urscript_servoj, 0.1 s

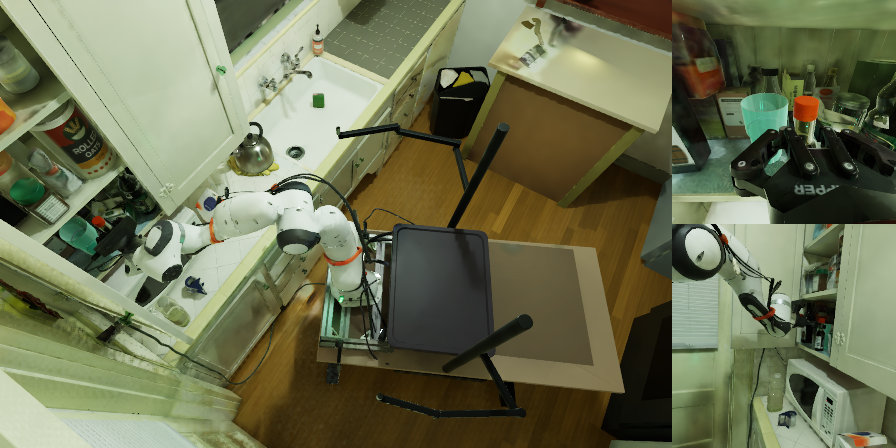R joints 6 13 4 -100 -106 142 -65, 801 42 490, 88 -45 -14, -45 -89 1, 33. Camera -25 549 1644, 5 -46 -89, -99 -11 0
servoj([0.1017, 0.2185, 0.0720, -1.7375, -1.8548, 2.4777, -1.1369])
rq_move(161)

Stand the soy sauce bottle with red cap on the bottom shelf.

servoj([0.1128, 0.2229, 0.0637, -1.7365, -1.8598, 2.4748, -1.1237])
rq_move(254)
